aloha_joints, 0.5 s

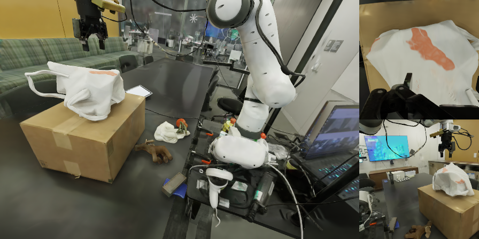R joints 10 33 -2 -59 1 92 5, 710 113 542, -1 1 -100, -5 100 1, 87. Camera 205 647 678, 16 -83 -53, -95 -28 16
[0.179, 0.581, -0.034, -1.026, 0.015, 1.613, 0.087, 1.00]

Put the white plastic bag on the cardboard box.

[0.184, 0.583, -0.040, -1.024, 0.009, 1.618, 0.095, 1.00]
